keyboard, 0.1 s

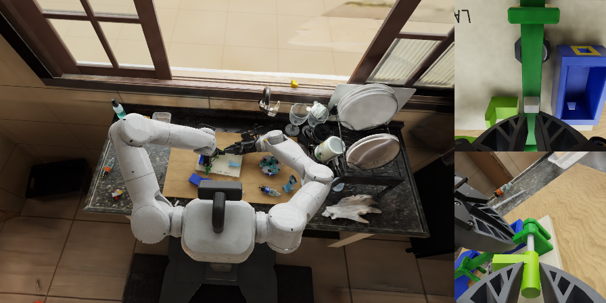R 9 1152 613, -96 28 -3, 15 59 79, 14. L -67 1152 595, 5 96 28, -99 1 16, 12. Camera 1209, 1 88 47, 100 -1 0

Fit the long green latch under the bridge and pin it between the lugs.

R> a1 x14 L> x12
